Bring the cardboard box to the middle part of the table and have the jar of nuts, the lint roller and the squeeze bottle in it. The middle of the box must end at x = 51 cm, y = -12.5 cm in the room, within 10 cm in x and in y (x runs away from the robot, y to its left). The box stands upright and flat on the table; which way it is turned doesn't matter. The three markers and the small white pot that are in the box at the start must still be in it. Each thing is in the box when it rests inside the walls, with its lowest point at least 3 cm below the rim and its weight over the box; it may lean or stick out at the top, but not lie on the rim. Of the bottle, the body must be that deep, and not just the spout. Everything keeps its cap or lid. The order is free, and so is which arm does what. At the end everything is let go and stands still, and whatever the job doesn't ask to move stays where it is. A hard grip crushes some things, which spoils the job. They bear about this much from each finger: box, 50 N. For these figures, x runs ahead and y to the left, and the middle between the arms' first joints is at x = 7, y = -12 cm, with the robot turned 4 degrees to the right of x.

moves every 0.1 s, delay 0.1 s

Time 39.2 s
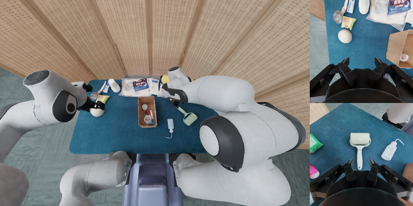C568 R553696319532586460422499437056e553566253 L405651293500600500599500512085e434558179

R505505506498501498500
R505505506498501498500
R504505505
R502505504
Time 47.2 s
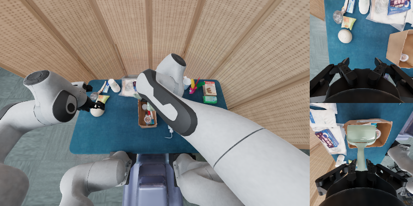C568 R476643312450586495505497400033e551552211 L405651293500600500599500512085e434558179

R479490500502495506490
R478490500503495506490
R481490501502495506490
R484490501502496505490
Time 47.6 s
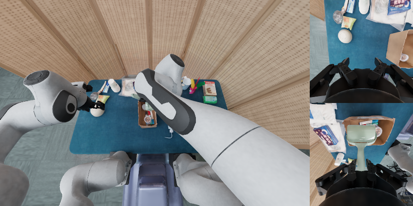C568 R473643312448585495508498400033e551552211 L405651293500600500599500512085e434558179

R487490501501497505490
R488490501501497505490
R488491501501497504490
R489491501501497504490
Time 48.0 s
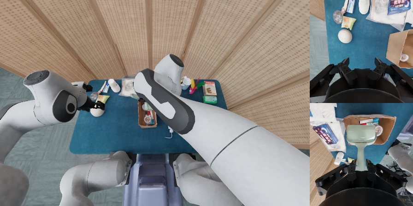C568 R473643312447585495508499400033e551552212 L405651293500600500599500512085e434558179

R490492501501497503490
R494495500501498502490
R497497499
hold
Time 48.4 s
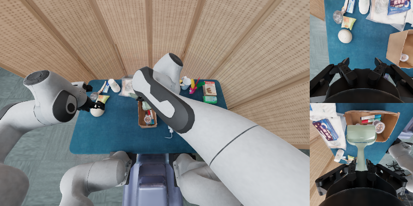C568 R469641312445583495510501401033e550552212 L405651293500600500599500512085e434558179

R502500499
R502500499
R502500499
R502500499
R501500498
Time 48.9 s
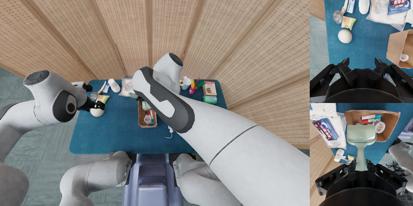C568 R470641313445583495510501401033e550552212 L405651293500600500599500512085e434558179

R501500498
hold
hold
hold
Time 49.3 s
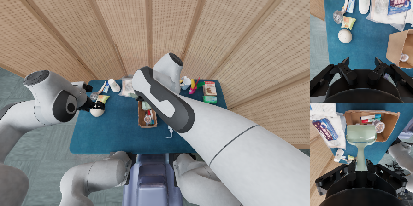C568 R470641312445583494511500401033e550552212 L405651293500600500599500512085e434558179

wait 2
R502514500
R504527501
R505542501
R506552503
R506551504
R506552504
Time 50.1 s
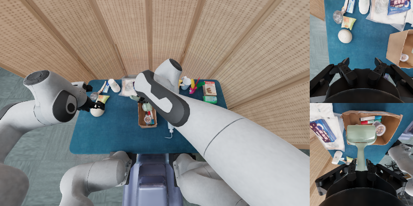C568 R471650312444583492512499401033e549552216 L405651293500600500599500512085e434558179

R505551504
R504546504
R504544503
R503539503
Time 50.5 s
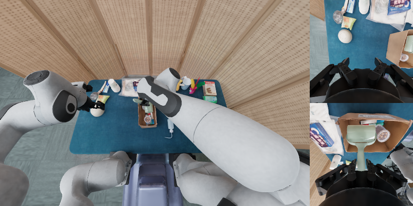C568 R473665313444582492512498401033e548554223 L405651293500600500599500512085e434558179

R503534503
R502529502
R501525502
R501522501
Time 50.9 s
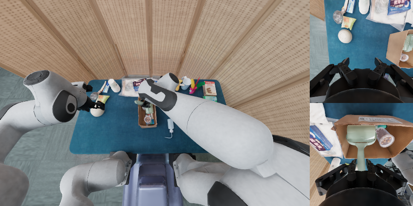C568 R473673313444582492512498401033e546555228 L405651293500600500599500512085e434558179

R500518501
R501516500
R501515500
R501516500
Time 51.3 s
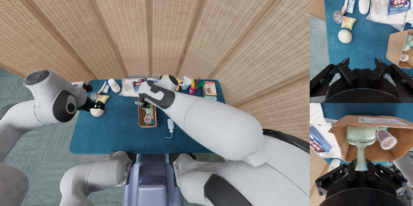C568 R473675313444582492511498401033e546556230 L405651293500600500599500512085e434558179

R501518500
R501519500
R501518499
R501517499
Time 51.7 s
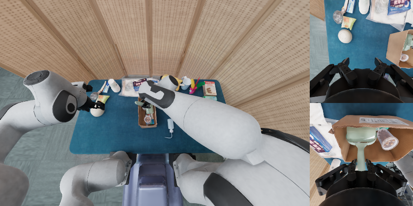C568 R473676314443582493511499401032e546556231 L405651293500600500599500512085e434558179

R501516498
R501515498
R501515498
R501514498
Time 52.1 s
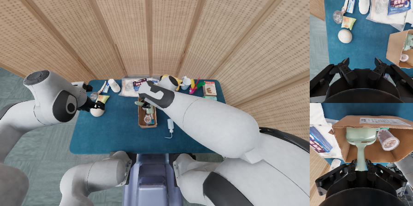C568 R474678314444582494511500401032e545556232 L405651293500600500599500512085e434558179

R500510497
R499503499
R499496501
R500491503
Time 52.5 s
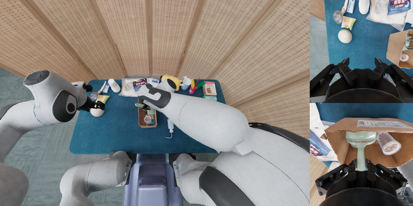C568 R474683312445583493511499401032e544557234 L405651293500600500599500512085e434558179

R500490503
R500491503
R500492502
R500494501
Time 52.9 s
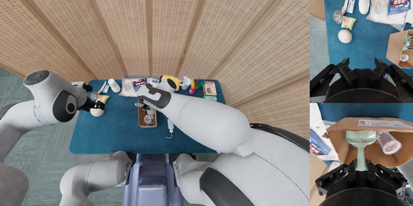C568 R473681313445583494511500401032e544557233 L405651293500600500599500512085e434558179

R501497500
hold
hold
R501501499
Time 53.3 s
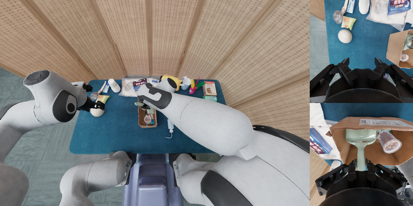C568 R473680314445583495510501401032e545557232 L405651293500600500599500512085e434558179

R501501498
R500501498
R500501498
hold
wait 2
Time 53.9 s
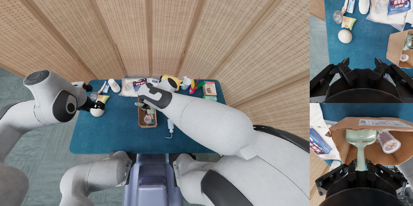C568 R474680313445583495511501401032e545557232 L405651293500600500599500512085e434558179

hold
hold
R500501500500500500515
R500501500500500500515
R500501500500500500515
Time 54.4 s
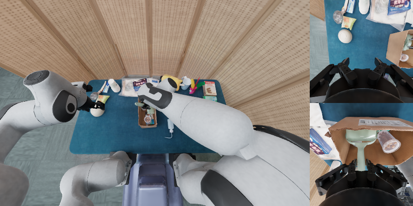C568 R474680313445583494510500401036e545557232 L405651293500600500599500512085e434558179

R500501500500500500509
hold
hold
hold
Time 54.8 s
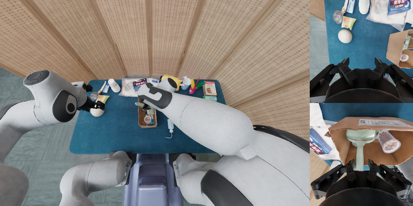C568 R474680313445583494510500401048e545557232 L405651293500600500599500512085e434558179

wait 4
R506494501498504498500
R511487501496508496500
R521478500494514493500
R529469498493518491500
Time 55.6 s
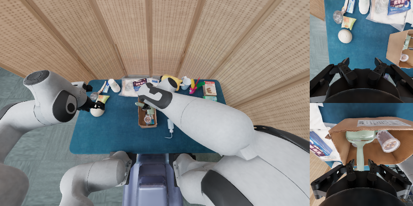C568 R475679314446584495505497400048e545556231 L405651293500600500599500512085e434558179

R536468490492520489500
R541471482492522488500
R544480473491522488508
R546488467491523487508
